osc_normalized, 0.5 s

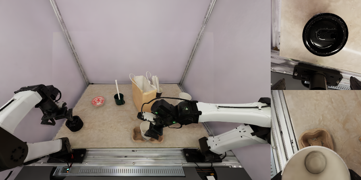R 100 -76 166, 16 54 -83, 96 -28 0, 87. L 145 446 160, -1 0 -100, 30 -95 -1, 94. Camera -155 -4 663, 77 0 -64, 0 -100 0

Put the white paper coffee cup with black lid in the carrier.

[0.041, 0.142, -0.013, 0.053, -0.012, 0.005, -0.79, 0.000, 0.000, 0.000, 0.000, 0.000, 0.000, -0.99]
